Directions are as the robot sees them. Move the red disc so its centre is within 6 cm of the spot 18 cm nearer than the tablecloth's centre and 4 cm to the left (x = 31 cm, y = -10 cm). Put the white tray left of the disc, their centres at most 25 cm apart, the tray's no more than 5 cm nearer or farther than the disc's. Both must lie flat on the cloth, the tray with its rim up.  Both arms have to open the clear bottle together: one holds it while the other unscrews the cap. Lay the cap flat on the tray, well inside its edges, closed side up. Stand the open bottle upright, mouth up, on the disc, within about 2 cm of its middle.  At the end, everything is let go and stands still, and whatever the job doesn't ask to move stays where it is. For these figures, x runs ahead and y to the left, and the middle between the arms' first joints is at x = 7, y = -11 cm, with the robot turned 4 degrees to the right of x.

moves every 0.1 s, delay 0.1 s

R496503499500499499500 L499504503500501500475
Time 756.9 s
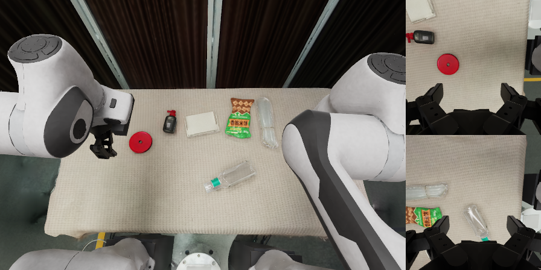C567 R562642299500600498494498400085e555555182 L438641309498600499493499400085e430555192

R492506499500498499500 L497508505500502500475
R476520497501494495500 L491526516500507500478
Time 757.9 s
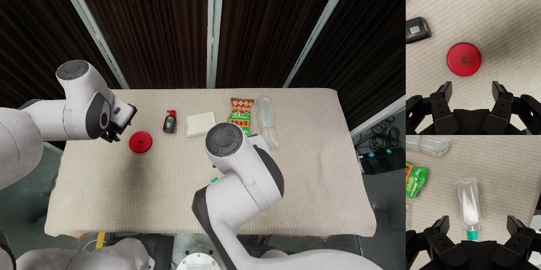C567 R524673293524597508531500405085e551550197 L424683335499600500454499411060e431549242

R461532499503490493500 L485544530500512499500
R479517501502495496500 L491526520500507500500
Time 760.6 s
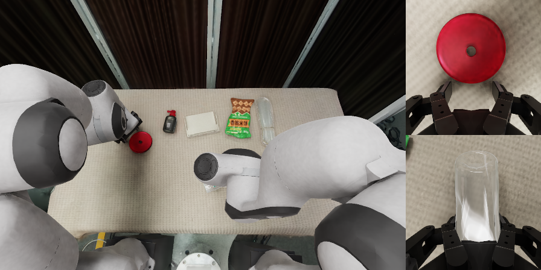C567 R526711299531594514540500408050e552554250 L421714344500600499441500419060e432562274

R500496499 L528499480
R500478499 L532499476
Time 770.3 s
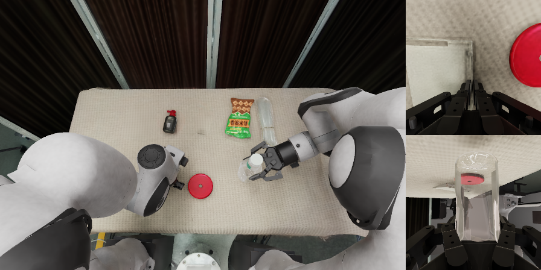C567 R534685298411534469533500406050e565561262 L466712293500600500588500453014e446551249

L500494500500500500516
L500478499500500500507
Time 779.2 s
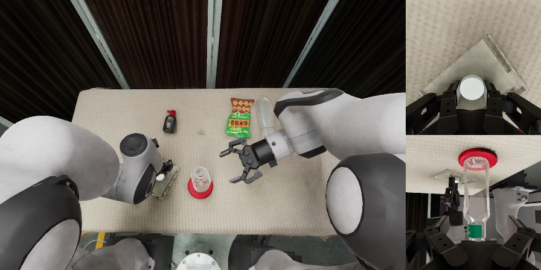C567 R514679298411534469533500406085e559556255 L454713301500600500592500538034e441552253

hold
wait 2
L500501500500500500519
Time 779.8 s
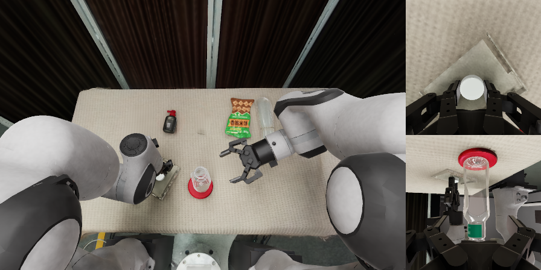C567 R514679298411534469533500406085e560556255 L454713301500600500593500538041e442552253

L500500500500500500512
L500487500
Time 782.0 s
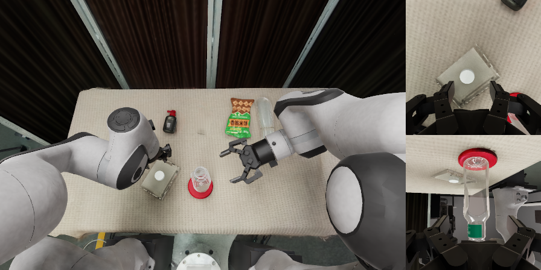C567 R514679298411534469533500406085e560556255 L455688306500600500593500538053e428547224

done
